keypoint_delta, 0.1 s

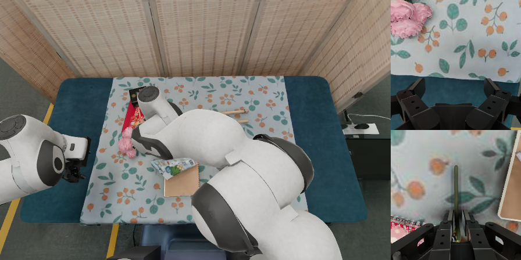R -154 854 358, 0 100 0, 20 0 -98, 14. L -414 726 186, 0 100 0, 3 0 -100, 85. Camera 878, -1 91 41, 100 1 0

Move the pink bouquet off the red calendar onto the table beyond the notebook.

R500501502503500487498500513 L500500500500500500500500500
